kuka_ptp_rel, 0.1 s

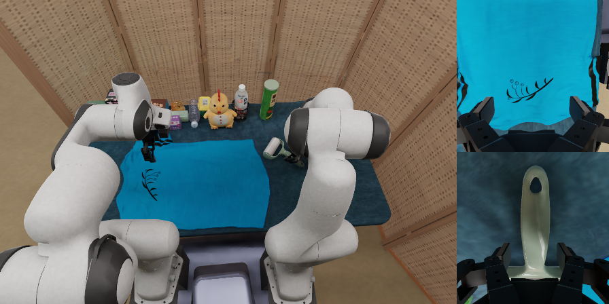R joints 6 17 -19 -142 72 147 0, 467 -305 40, 25 40 -88, -85 52 0, 52. L joints 1 -40 -1 -154 0 113 45, 327 248 292, -3 0 -100, -100 -1 3, 85. Camera -186 -17 1094, 53 0 -85, 1 -100 0

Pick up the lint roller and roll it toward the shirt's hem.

R: PTP_REL {A1 0.02, A2 -0.03, A3 0.02, A4 -0.06, A5 -0.03, A6 0.03, A7 0.05}
R: GRIP(48.9)
